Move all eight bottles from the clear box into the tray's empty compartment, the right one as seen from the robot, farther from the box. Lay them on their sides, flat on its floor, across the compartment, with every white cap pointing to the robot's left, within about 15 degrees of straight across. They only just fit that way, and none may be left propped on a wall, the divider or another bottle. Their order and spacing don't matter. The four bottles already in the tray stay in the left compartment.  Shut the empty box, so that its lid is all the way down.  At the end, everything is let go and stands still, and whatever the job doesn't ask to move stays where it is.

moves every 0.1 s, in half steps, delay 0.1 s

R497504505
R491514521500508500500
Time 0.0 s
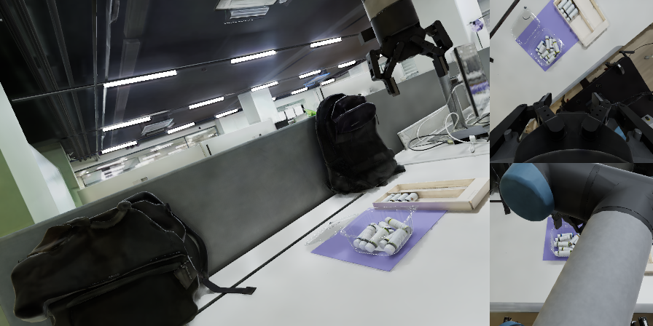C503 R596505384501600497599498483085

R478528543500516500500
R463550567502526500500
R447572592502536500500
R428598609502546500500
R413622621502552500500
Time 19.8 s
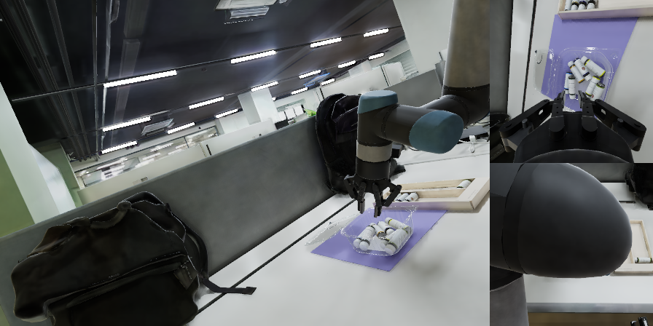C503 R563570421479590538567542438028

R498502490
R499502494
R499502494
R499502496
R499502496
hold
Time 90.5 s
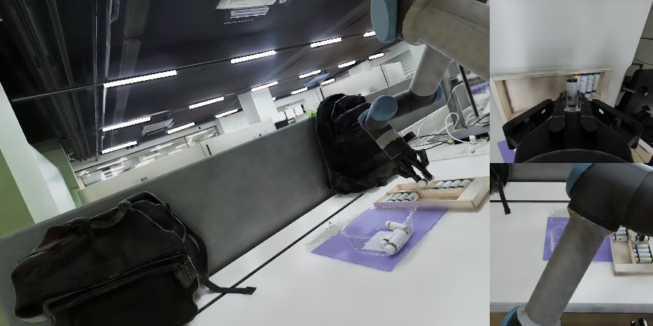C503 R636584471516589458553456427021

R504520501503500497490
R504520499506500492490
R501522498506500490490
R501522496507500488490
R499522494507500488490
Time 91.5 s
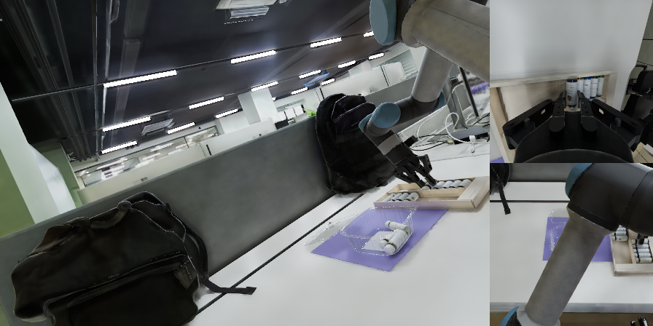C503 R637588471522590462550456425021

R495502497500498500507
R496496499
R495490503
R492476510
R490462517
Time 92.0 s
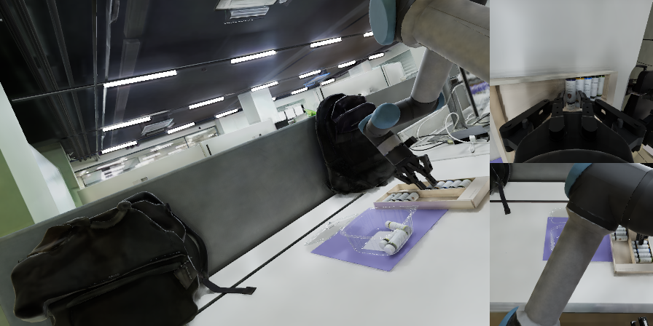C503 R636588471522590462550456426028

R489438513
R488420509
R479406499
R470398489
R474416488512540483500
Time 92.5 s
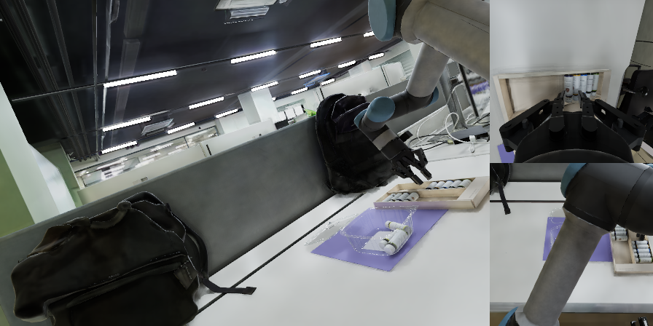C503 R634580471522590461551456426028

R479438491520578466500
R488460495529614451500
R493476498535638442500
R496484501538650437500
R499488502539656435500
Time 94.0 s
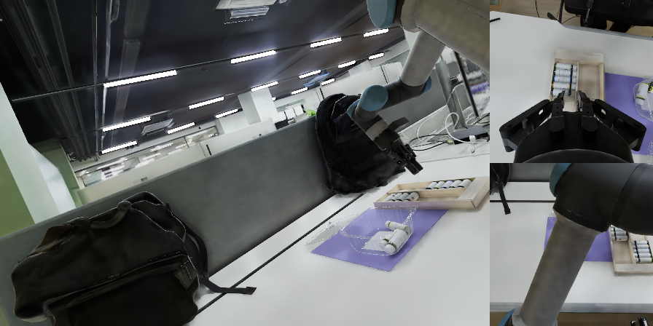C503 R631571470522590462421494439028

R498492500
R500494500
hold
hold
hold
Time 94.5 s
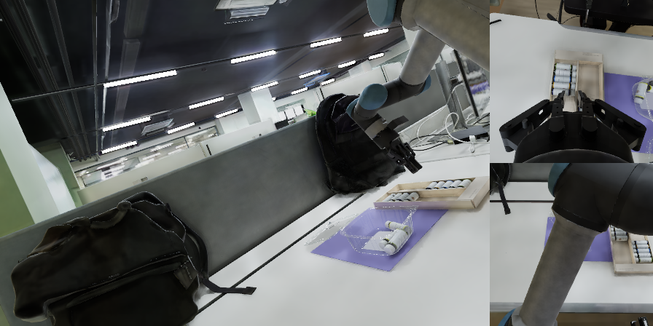C503 R630570470522590462420494440028

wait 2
R494502500500502500500
R473502492505504495500
R442504482512508491500
R407504466521514484500
R371504448530518478500
R344504428537524476500
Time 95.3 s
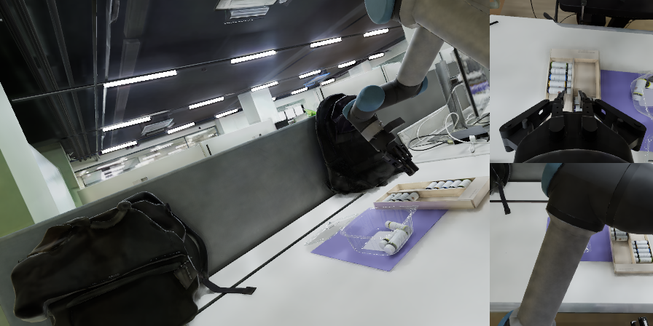C503 R623571467525591466418501443028

R324502408543528475500
R316502389550530477500
R314502373553532481500
R322500363556534484500
R336500355555534488500
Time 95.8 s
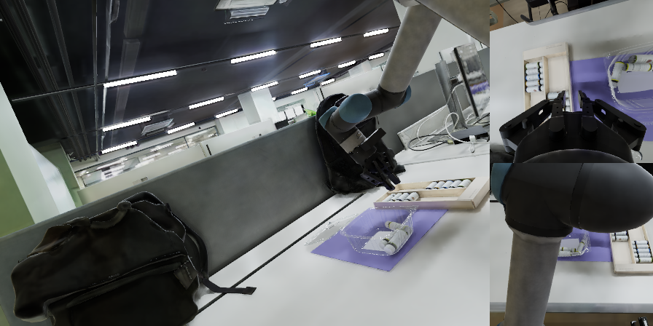C503 R593571450533593487412525461028

R355498359552532493500
R380498367547528497500
R405498386539524500500
R433498414529518501500
R457498443519512501500
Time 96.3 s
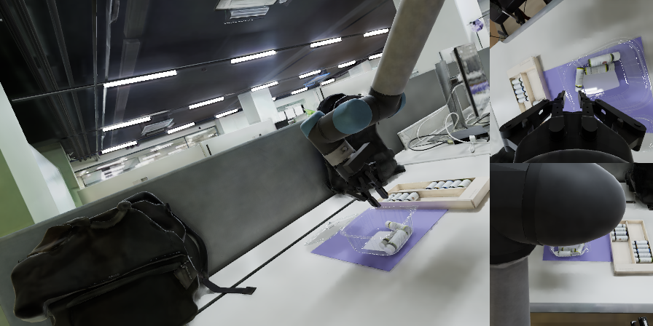C503 R576571432534594503408534480028

R475500467511506501500
R487500483506504500500
R494500493
R497500497
hold
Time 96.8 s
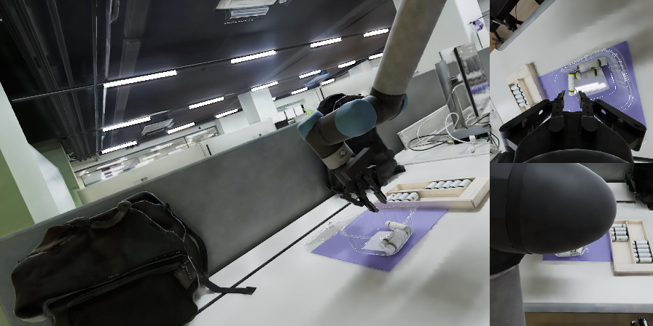C503 R574571428534594506408534483028

hold
hold
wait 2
R504510501
R509520502
R513530501
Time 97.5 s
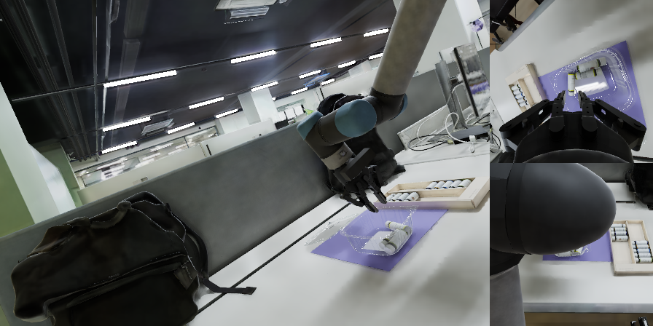C503 R574571428534594507407534484028

R517540502
R519544501
R519548501
R519548501
R519550501498498500500
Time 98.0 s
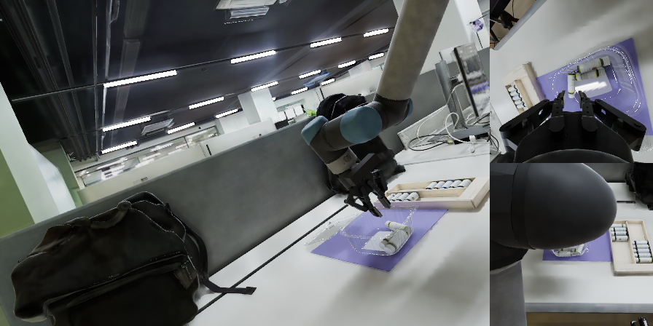C503 R576577429534594507407534484028

R519550503
R519550503
R519550503
R519550501
R519548501
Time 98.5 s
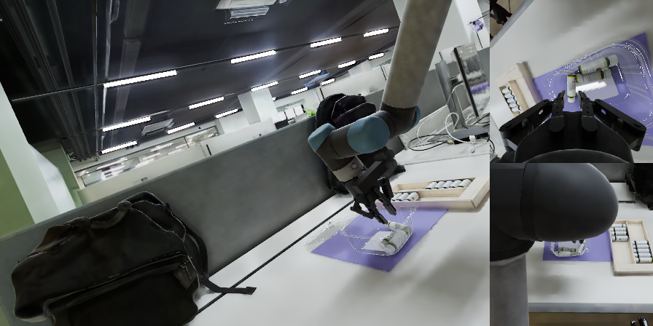C503 R578583429533594507407534483028

R519544501
R516538500
R515534500
R512528499
R510524500
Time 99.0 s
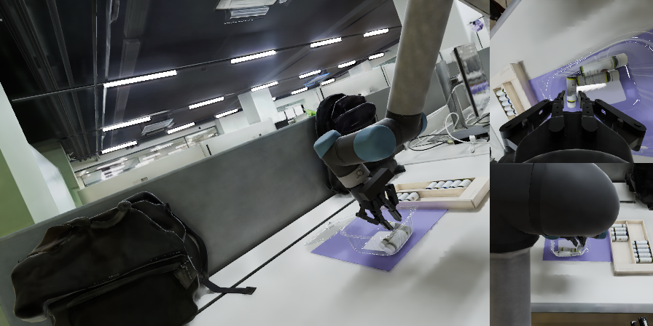C503 R580587429533594507407534483028

R508518500
R506514500
R506510500
R506510499
R504508499
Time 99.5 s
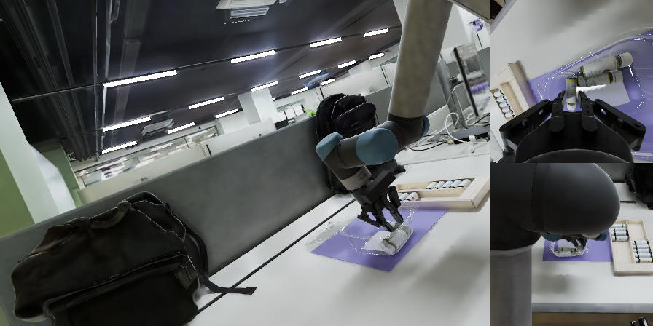C503 R580589430533594507407534483028

R504506499
R502502500500500498472
R500500500500500500472
R500494500500500500472
R498488500
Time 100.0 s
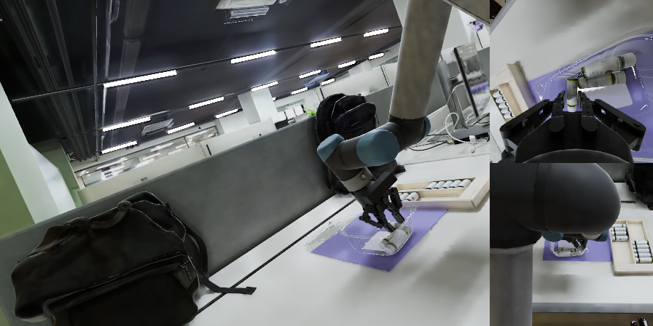C503 R581590429534594506408534483021

R498450500500500500479
R498414500500500500479
R500380506500500500479
R502356510
R503344514
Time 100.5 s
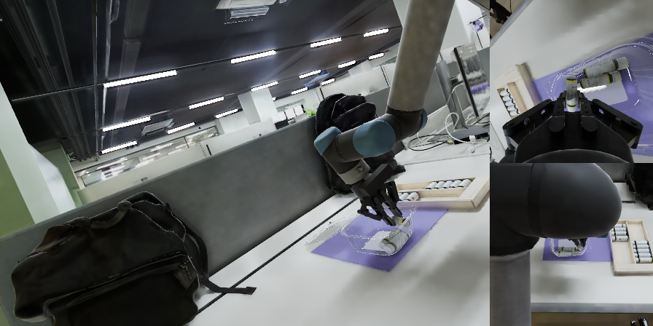C503 R581581429534594505408534482021

R506338515
R505372513487458499490
R502408510472416497490
R501444506459378494490
R499466504449352492490
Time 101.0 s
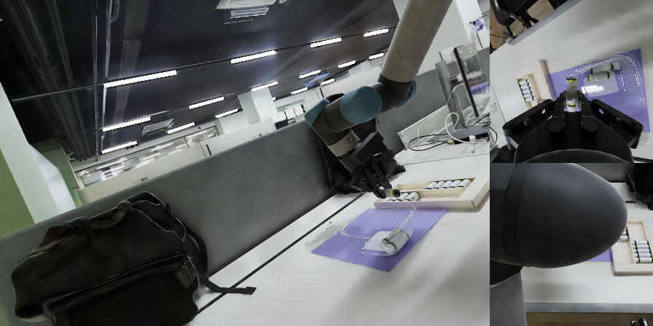C503 R582563431534594505414533462021

R499480504444338491490
R499484504442330490490
R497488505440326490490
R497488505440324490490
R497482505452362491490
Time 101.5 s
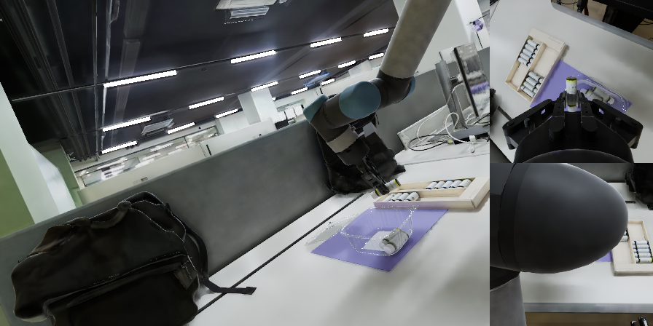C503 R582562431534594505480512403021

R497476505466400494490
R497476505479436497490
R497480503489464499490
R497482503496482499490
R499486502500492500490
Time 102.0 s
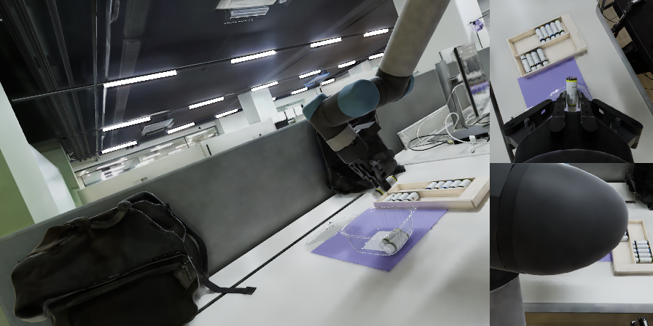C503 R582561431534594505515500401021

R499488502
R497488503
R497490503
R497492503
R498494500
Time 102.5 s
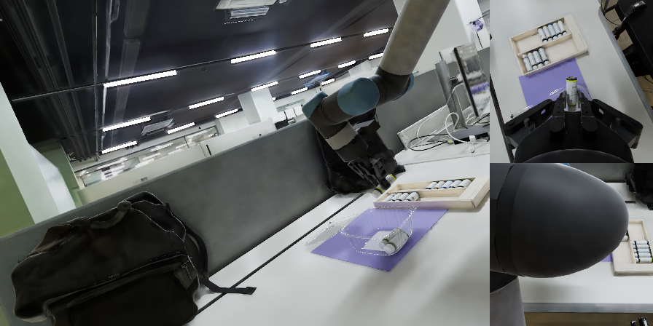C503 R582559431534594506516500401021

hold
hold
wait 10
R501506506499500502490
R506516523498496509490
R512530549496494517490
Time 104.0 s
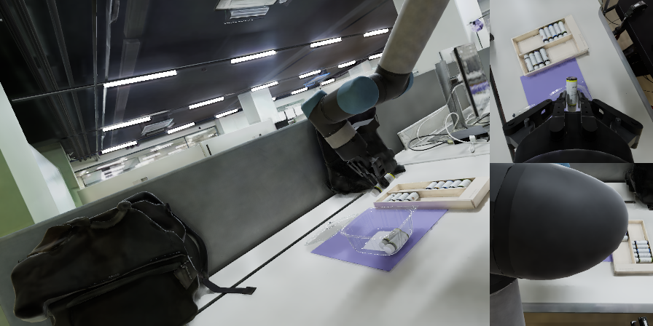C503 R582560432533594506517500401021

R525546582497488528490
R537560616497482538490
R553568647501476547490
R572572674507470552490
R593572689516466556490
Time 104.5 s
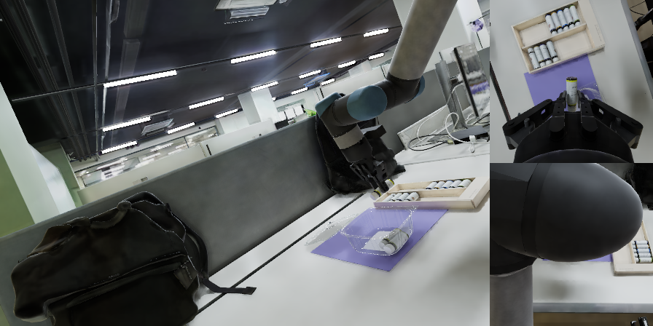C503 R588569448513599507526503403021

R613568698526462553490
R631560696533458551490
R645550686540458546490
R649538669545460538490
R645528645545464530490
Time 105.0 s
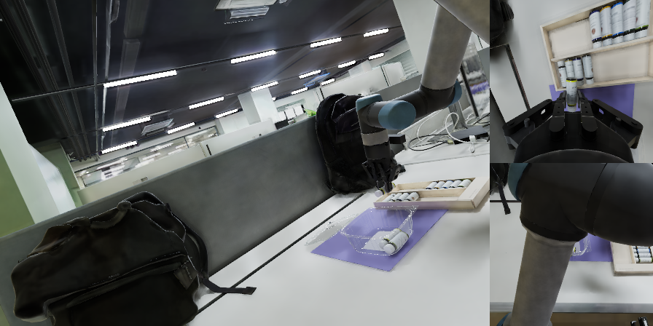C503 R604577474486597520540524411021

R630520616540470521490
R601512584532478515490
R569506555523486509490
R543502533514492505490
R523500519509496502490
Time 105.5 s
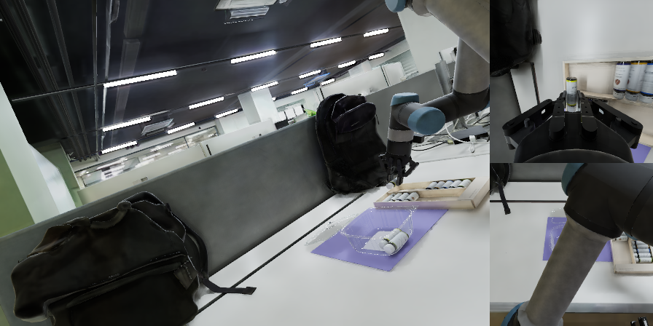C503 R619580487474591533547542423021

R513500511
R508498508
R505498505
R505498505
R505500503
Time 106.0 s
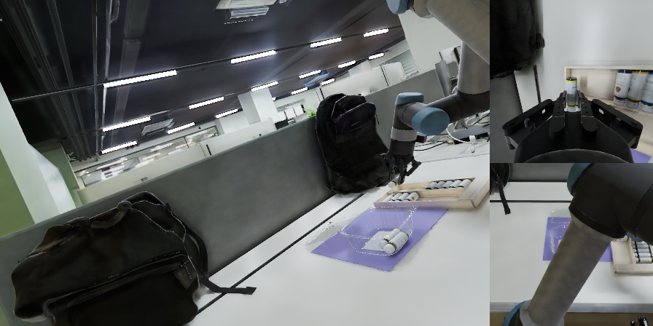C503 R620580489473590535548544424021

hold
hold
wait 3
R502504501497500503490
R506508507494500508490
R511510510492502510490
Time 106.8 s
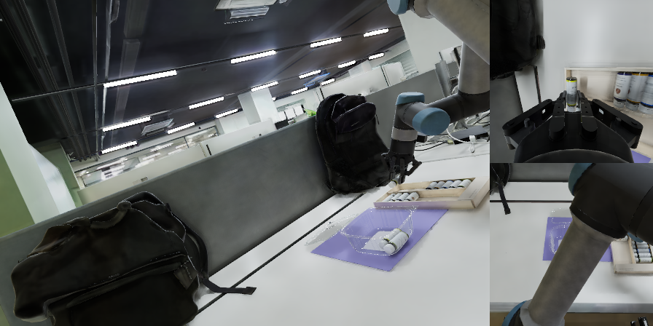C503 R621580489473590535548544424021

R514514513491502513490
R511516510492502510490
R508520508494500508490
R507520504497500505490
R505520505
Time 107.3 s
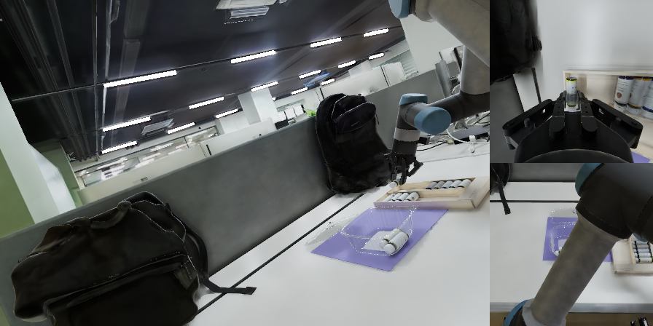C503 R623582491468589532545543422021

R503520503500500500490
R501520504503500495490
R500522502504500493490
R499522502508500490490
R496524501507500488490
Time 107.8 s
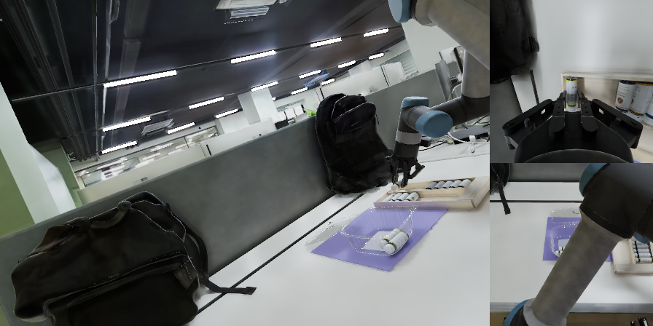C503 R623585492470590533546544422021

R494526500507500488490
R494522500504500491490
R493516498503500495490
R495510497501500498514
R495508495500500498507
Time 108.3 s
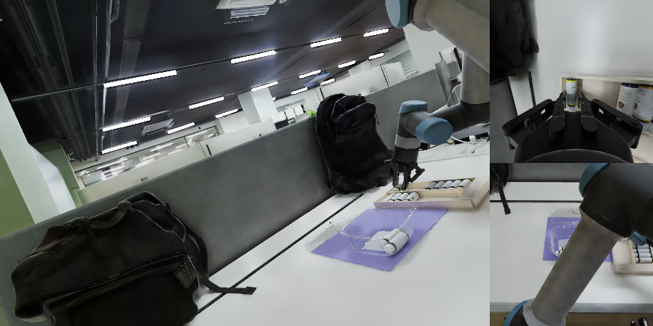C503 R623588492474590536548544424021

R495504495500500500507
R495504495500500500507
R497498495
R498492492
R503476489
